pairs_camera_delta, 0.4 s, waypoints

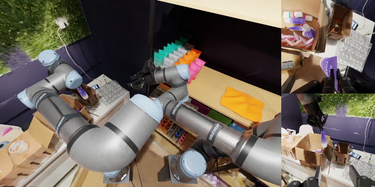R -60 -73 699, -87 10 48, 25 -76 60, 55. L -424 -48 793, -9 35 93, 34 -87 36, 8. Camera 1097, 0 -62 -78

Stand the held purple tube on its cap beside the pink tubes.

R: position x=-1 y=-1 z=+0 rotation rx=+0.0 ry=+0.0 rz=+0.1 grip=+1 | L: position x=+172 y=-27 z=-61 rotation rx=-1.2 ry=-4.6 rz=-5.8 grip=-8
